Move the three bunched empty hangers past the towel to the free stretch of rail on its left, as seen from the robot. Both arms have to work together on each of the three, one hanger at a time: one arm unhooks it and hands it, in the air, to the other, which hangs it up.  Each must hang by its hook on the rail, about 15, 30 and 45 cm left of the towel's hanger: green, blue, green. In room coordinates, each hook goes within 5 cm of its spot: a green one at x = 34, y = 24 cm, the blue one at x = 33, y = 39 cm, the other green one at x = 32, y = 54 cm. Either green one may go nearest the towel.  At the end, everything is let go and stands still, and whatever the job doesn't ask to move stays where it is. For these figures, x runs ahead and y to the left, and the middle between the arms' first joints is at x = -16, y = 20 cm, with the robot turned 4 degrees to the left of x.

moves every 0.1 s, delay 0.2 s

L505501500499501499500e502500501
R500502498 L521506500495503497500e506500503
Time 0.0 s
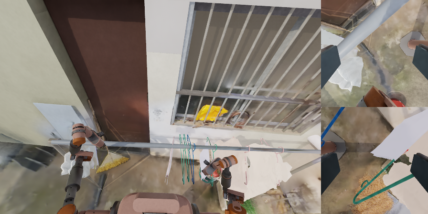C544 R604770352501596528577482561078e631770306 L401711373503596527577515438078e367714349

R501503498 L542512498489505493500e513501506
R500502499 L563516494483507489500e520502508
L580518486477508487500e526502510
L594516475472507485500e532502511
L602511463466505485500e537502511
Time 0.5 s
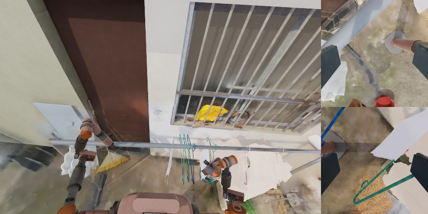C544 R604770352501596528577482561078e631770306 L421716371518598508574492433078e373714351

L605503453460502486500e541501511
L605492447455499489500e543500509
L603482446453496493500e546499508
L599473451451493498500e546499506
L594467461451490502500e546499503
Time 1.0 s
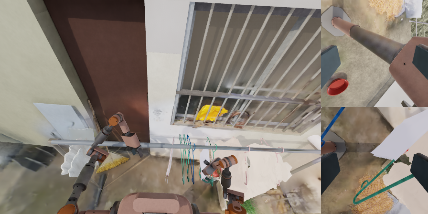C544 R604770352501596528577482561078e631770306 L474716350541574446565435460078e393715356

L590466473453489505500e544498501
L584469484457489508500e541497499
L576475494461489510500e537497498
L567482502466490510500e532497497
L555489506472491510500e526497497
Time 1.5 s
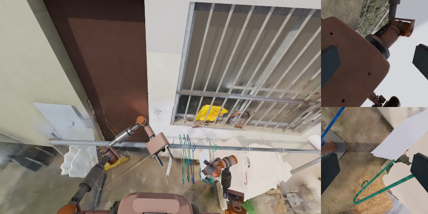C544 R604770352501596528577482561078e631770306 L521699335553516417571438534078e415714357

L540495506480493508500e519498497
L523498503489497504500e511499498
L508500499496500501500e505499499
L501501498
L499501498
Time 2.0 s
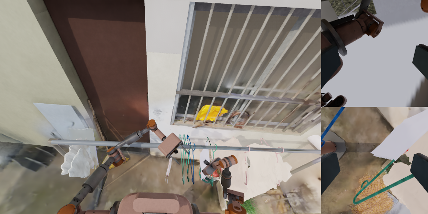C544 R604770352501596528577482561078e631770306 L542694337563493423571466561078e425713355

L499501498
L499501498
L499500498
hold
R500502500500500501500e502501497
R497508499499500505500e506504489
R493515496498500510500e512507477
R489521493496501515500e518509467
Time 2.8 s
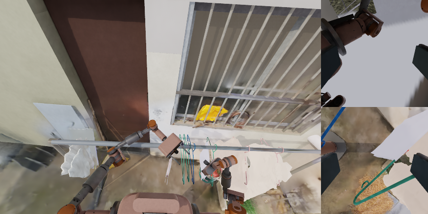C544 R603770352500596528577483561078e632771304 L543694337563493423572467561078e426713355

R486523489495503519500e522508458
R484520485493505523500e525506452
R482514482492507526500e526503449
R482507481491510528500e526499448
R485499482490512527500e524495450
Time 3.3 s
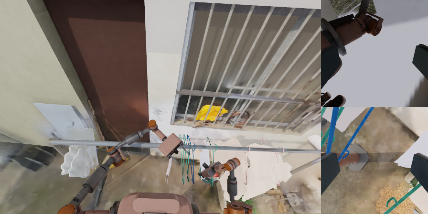C544 R595779347469593522581514557078e640774286 L543694337563493423572467561078e426713355

R490492486490512525500e522492456
R494488490491511522500e519491463
R497489493492509517500e514492472
R500493496495506510500e508494484
R501497499498503504500e503498493
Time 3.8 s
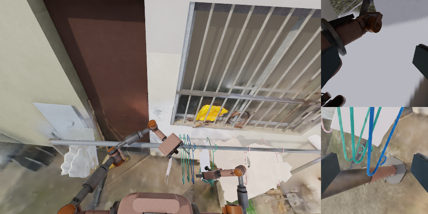C544 R588777341435573519574557536078e651772265 L543694337563493423572467561078e426713355

hold
hold
hold
hold
R496504501500500500460
R491509502500500499460
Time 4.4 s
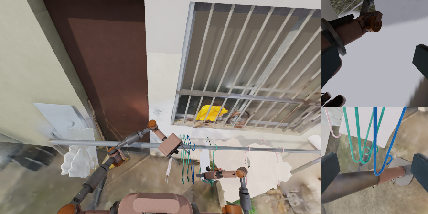C544 R588775340431570519572562532078e652771261 L543694337563493423572467561078e426713355

R489510502500500499477
R489510501500500500494
R490510502
R491509502
R491509501
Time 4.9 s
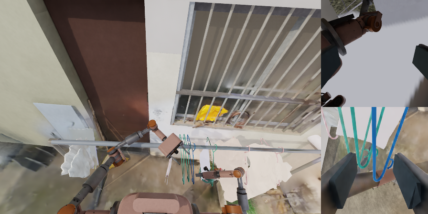C544 R585779342431570520572562531039e650773261 L543694337563493423572467561078e426713355

R490510502
R489510502
R489510502
R489510502
R491509501
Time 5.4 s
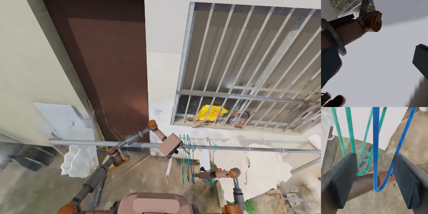C544 R580784343431570520572562531039e647775260 L543694337563493423572467561078e426713355

R495504500500499500462
R499501500500499500462
R500500500500500500482
R500500500500500500495
R500500500500500500495
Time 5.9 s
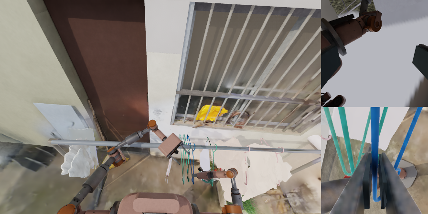C544 R577787343431570519572562531007e645776261 L543694337563493423572467561078e426713355

R500500500500500500495
R500491493496500500495
R500482487492500500495
R500467482486500500495
R500456479483500500495
R500449484482499500495
R500447488483498500495
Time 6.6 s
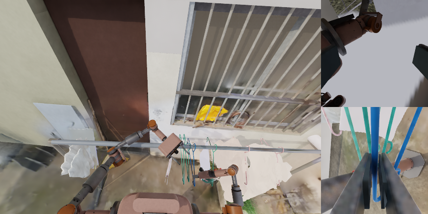C544 R577778337430571508571568518007e646774269 L543694337563493423572467561078e426713355

R500445494483498500495
R500445497483498500495
R500446498483498501495
R499447498483498501495
R499445495483499501495
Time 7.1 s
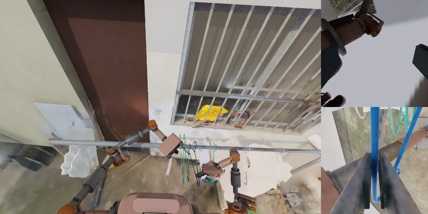C544 R577751331430569483571570494007e646765299 L543694337563493423572467561078e426713355

R499443491483499501495
R500442491484498501495
R500441492484498501495
R500448491483499501495
R500455490482499501495
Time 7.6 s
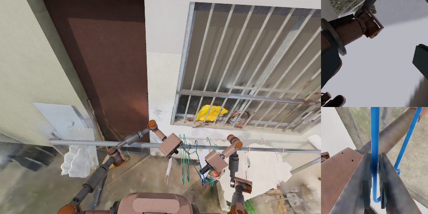C544 R577720326429557459570564469007e642751321 L543694337563493423572467561078e426713355

R500464489481499500495
R500470489482499501495e491496508
R500475490481499501495e490503504
R500477490481499501495
R499478491481500501495
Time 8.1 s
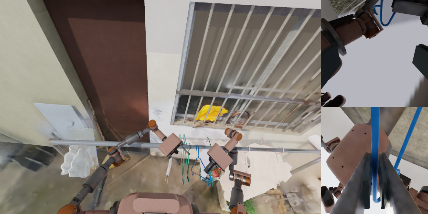C544 R576703321429541443570552451007e640745328 L543694337563493423572467561078e426713355

R498479491481500501495
R484473493485499501495e479505508
R470468494489499501495e466499519
R458466496495499502495
R453469496
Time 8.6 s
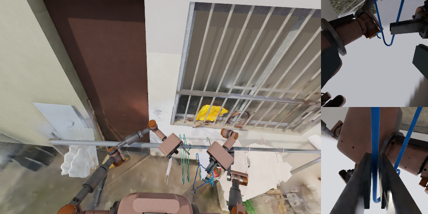C544 R572690317428519433569534436007e635746329 L543694337563493423572467561078e426713355

R460476497501499500495
R470483498e464487519
R485491499e474494511
R496496499
hold
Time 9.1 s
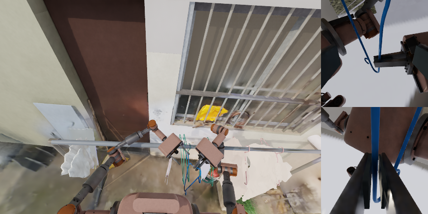C544 R553678316429518432569533436007e620741340 L543694337563493423572467561078e426713355

hold
hold
R495500500 L503501495500501501468
R490500500 L506502489499502501468
R488500500 L507502486499503501486e514512494
R490500500e483500503 L505501490e513514494
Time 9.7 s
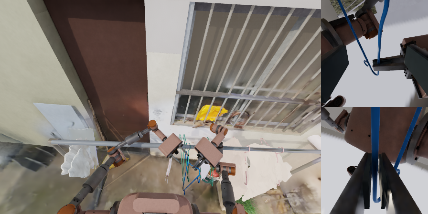C544 R552677316429517432569534437007e617740341 L543694336562493422572467560055e426713355

R491499500e482501503 L503499490
R491499499 L502498487500501500500
R491500500 L502499486
R492500500 L502499488500502500500e504510496
R494500500e486500502 L501499490e505511496
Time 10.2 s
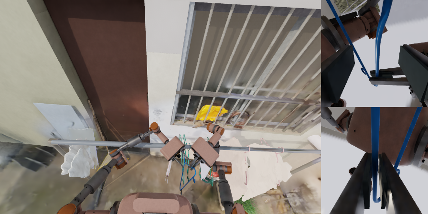C544 R547677316429517432569534437007e611740342 L545694329560493420574467558047e430717353

R494500500e484501502 L501498491499500499460
R494499500 L500499491499500500460
R495500500 L501500492500500500472
R498500500 L501500497500500500492
L500500499500500500494
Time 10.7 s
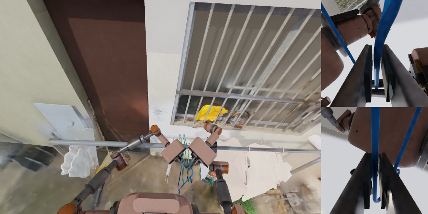C544 R544677316429517432569534437007e606741342 L546693325559493420575468558007e430721352

R500500500501500500517 L500500500500500500494
R500500500500500500517 L500500500500500500494
R500500500500500500507
hold
hold
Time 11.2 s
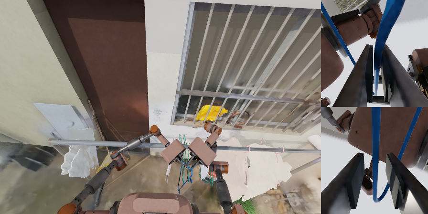C544 R543677316429518432570535437023e606741343 L546694325559493420575469558007e430721352

hold
R503496503500500500524 L495494499
R506493505500500500524 L490489498
R507490506500500500507e494491505 L488487498
R508490506e492490505 L489486498
R505494503 L494492499e497502500
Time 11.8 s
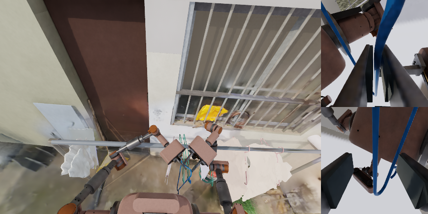C544 R544675317429517432569534436047e606739343 L543692323559493419575469558007e428721353

R502498501 L498497500e501503499
hold
hold
hold
L491503504502500499494e493501501
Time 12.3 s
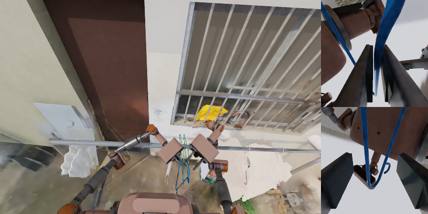C544 R546673318429517432569534437047e604737344 L541689324559493420575469558007e424721353

L469513516506499498494e474506503
L441525530512497496494e448511504
L416536538517495496494e425514501
L398544537520495497494e411513494
L390546529522496499494e406509486
L391545520522497502494e409504479
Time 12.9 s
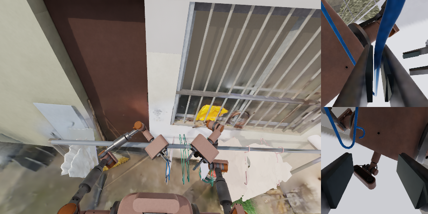C544 R546673318429517432569534437047e604737344 L515700335561505421571453552007e404725354

L401539511520498503494e420499475
L421529504515499504494e438496476
L451518500509499504494e462496483
L480507500504500502494e484498493
L496501500
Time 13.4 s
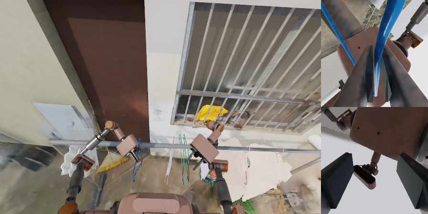C544 R546673318429517432569534437047e604737344 L468719343563532429571440536007e366726346

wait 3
R500501501e500500500
R499503503501501501500e502503498
R499506505503503503500e504507496
R499510507504504505500e507511494
R498514510505505506500e509516491
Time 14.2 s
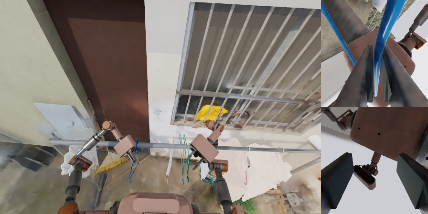C544 R546673319428517433568536437047e605738344 L465720343563534430572440535007e363726344

R498518513506506507500e511518488
R499522515507508507500e513521486
R499525516508509507500e515523483
R499528517510510508500e516524481
R500532518512510507500e517525478
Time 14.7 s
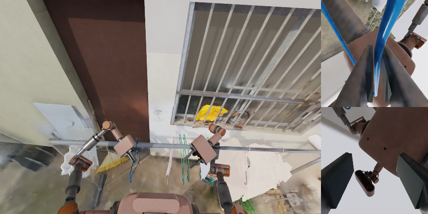C544 R545682325420516443556552436047e610746338 L465720343563534430572440535007e363726344

R502535519513511506500e518525476
R503538520514511505500e519525473
R504541519515511503500e520525470
R506543518516511501500e521524468
R508546517517511500500e521523466
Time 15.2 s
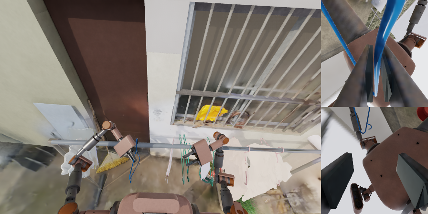C544 R546700335409518463538574444047e618759326 L465720343563534430572440535007e363726344

R511548516517510498500e521522463
R513549513518509496500e522520462
R515550511519508495500e522517461
R517551509519507493500e521515460
R519550506518505491500e520512461
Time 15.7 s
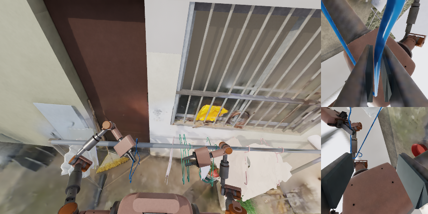C544 R551723343405529487532589467047e628769309 L465720343563534430572440535007e363726344

R520549504517504490500e520509462
R521548502516502489500e519507462
R522546499516501488500e518505463
R523542497515500488500e517503465
R523539495514499487500e516501467
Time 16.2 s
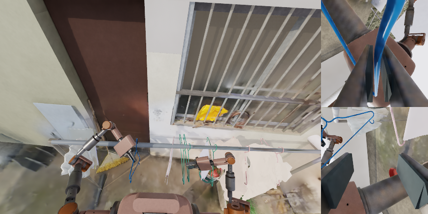C544 R562750346413548507548588498047e638775288 L465720343563534430572440535007e363726344

R523536494513497487500e515499470
R521532493511497488500e514498472
R520529493509497490500e512497474
R518525493508496491500e511497478
R515520494507497491500e509497483
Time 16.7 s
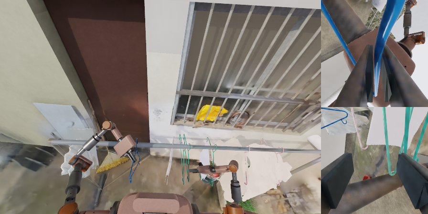C544 R572766343423562515564575518047e645775275 L465720343563534430572440535007e363726344

R512515495505497493500e507497487
R509511496504498495500e505498490
R506506498502499497500e503499494
R503502499e501499498
hold
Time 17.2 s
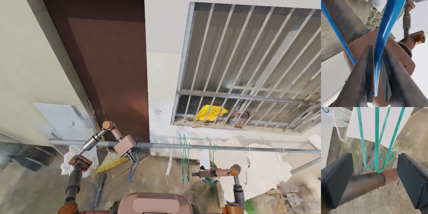C544 R578774341430570518571564529047e648774267 L465720343563534430572440535007e363726344

hold
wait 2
R496504500500500500490 L500506503503500499494
R493507501500500500490 L499511506506500499494
R492509502500500500495 L499513507508499500494
R493507501 L500510506506499500494
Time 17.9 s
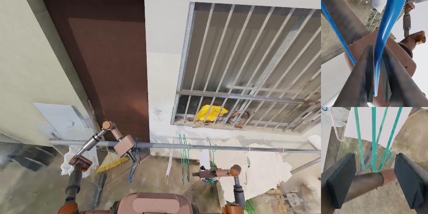C544 R578775341431570518572563529040e648774266 L465721344563536431571438533007e363726344

R493506501 L500511504505500500494
R493507501 L500513504505500500494
R492508501 L500514503505500500494e503509498
R492508501 L500515503505500500494e502510497
R492508501 L500514503505500500494
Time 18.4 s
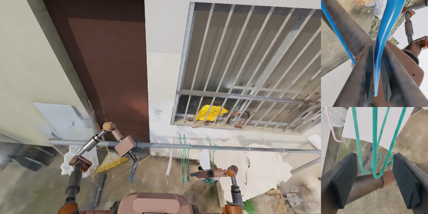C544 R574779342431570519572563530038e646775266 L465728347563543435571435527007e363727344

R492508501 L500513504505500500494
R492508501 L500514504505500500494
R492508501 L500514504505500500494
R492508502 L500514504506500500494
R492508502 L500514504506500500494
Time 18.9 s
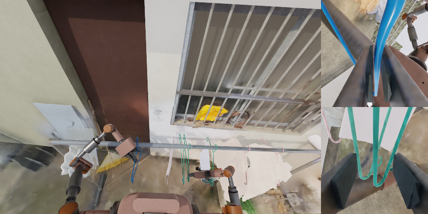C544 R570782343431570519572563530038e643777265 L465734349564548440570432520007e363730342

R493507501 L500513504505500500494
R496504500500499500463 L500514504505500501494
R499501500500499500463 L500514504506500501494
R500500500500500500482 L500514504507500500494
R500500500500500500494 L499515504506500500494
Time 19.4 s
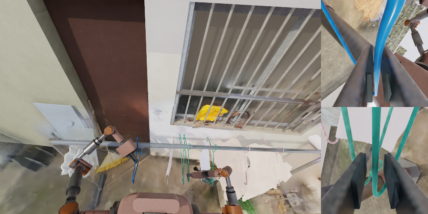C544 R567786343431570518572563530013e641778265 L465741351564554445571430513007e362732341

R500500500500500500495 L499514504506500500494
R500500500500500500495 L500514503507500500494
L500515502508500500494
L500515501508500500494
L500515501507500500494
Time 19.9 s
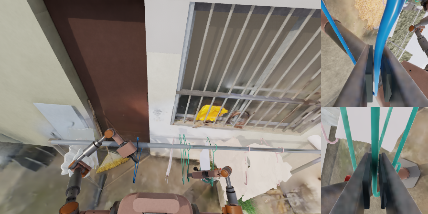C544 R567786343431570518572563530007e641778265 L465748353564560452570429504007e361734339

L500515500507500500494
L500515500507500500494
L499515501508500500494
L499515501508500500494
L500513500506500500494
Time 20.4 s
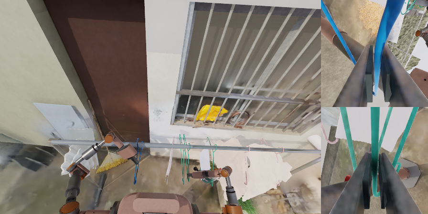C544 R567786343431570518572563530007e641778265 L465756354564566461570429494007e358737336

L500513501506500500494
L500514503507500500494
L500515503507500500494
L500515503507500500494
L499512502506500500494
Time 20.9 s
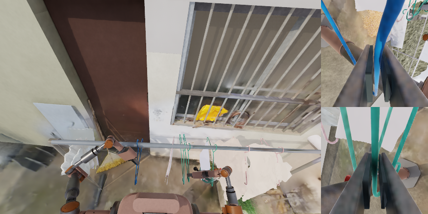C544 R567786343431570518572563530007e641778265 L465763355564570470570430486007e356740333

L500512503506500500494
L500513505507500500494
L500514506507500500494
L499514505507500500494
L500512504506500500494e494500496
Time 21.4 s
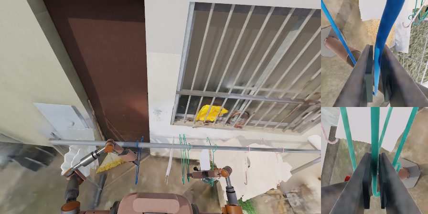C544 R567786343431570518572563530007e641778265 L465770358565573479570432477006e354743330

L500511505506500500494e494499497
L499512508506500501494
L500512508507500501494
L500512508507500500494
L500511507506500500494
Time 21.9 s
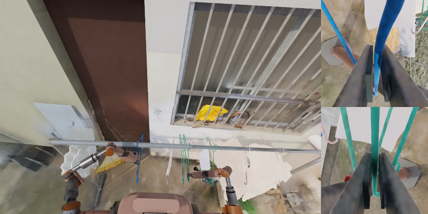C544 R567786343431570518572563530007e641778265 L465776361564575488570435469006e352744327

L500506504503500500520
L500501500501500500520
L500500500500500500509
hold
hold
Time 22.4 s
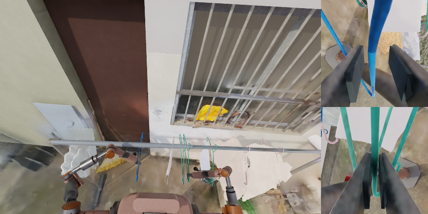C544 R567786343431570518572563530007e641778265 L465779363565576493570437465026e352746326

hold
R500491494496500500495 L496493496500500500520
R499482487491500500495 L493486492500500500520
R500467482486500500495 L490474486498500500506
R500455479483500500495 L489466483497500500500
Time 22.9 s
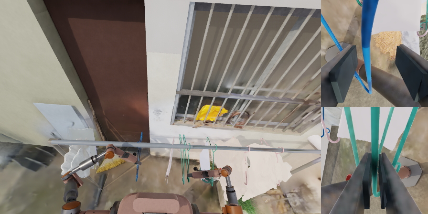C544 R567784342431570515571565527007e641778268 L465778362564576492570437465043e351745326

R500450484483499500495 L503463485491500500500
R500450489484499500495 L516464487484500500500
R499451495485499501495 L529464491482500499500e527481534
R499453498485499501495 L535465493481501499500e534482535
R500454499485498501495 L538466493481501500500
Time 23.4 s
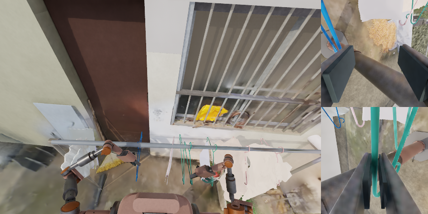C544 R567762333430571493571570503007e640772292 L466761354564574479570433477046e353738332

R500454500485498501495 L539466493481501500500
R499454498485499500495 L539467492481501499500
R499455494485499500495 L539467493480500499500
R499455492486499501495 L539466493480500500500
R500455492487499501495 L538466492481501500500
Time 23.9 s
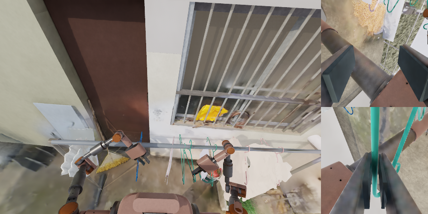C544 R567738331429565472570569482007e634762315 L485744350564562455570429502046e372732346

R500455493488499501495 L538466492481501499500
R500455495488499501495 L539466492480500499500e545501509
R500457493485499501495 L537468493481500500500e544502506
R499459490482499501495 L535469493482501499500
R499465489481499500495 L530474493484501499500
